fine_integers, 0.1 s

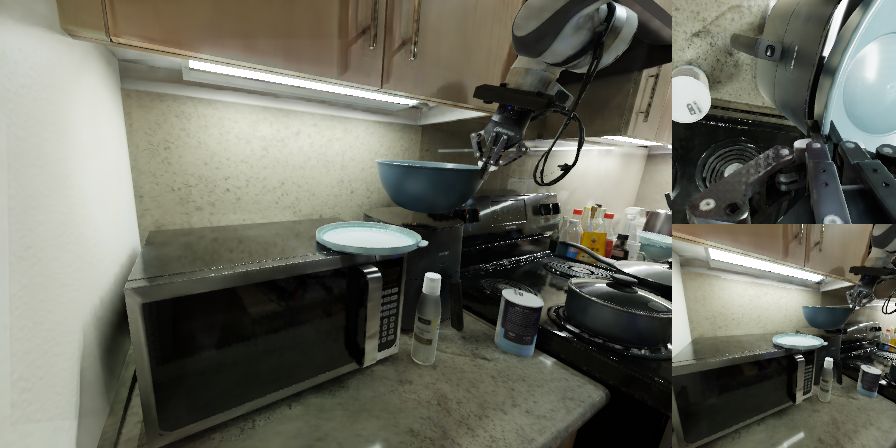R 615 -125 428, 29 8 -95, 91 28 30, 6. Camera 180 481 440, 87 -43 -22, -44 -90 3
61528,-12542,42844,17404,23608,3541,595

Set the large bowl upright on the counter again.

57049,-12473,44468,17405,23591,3552,12
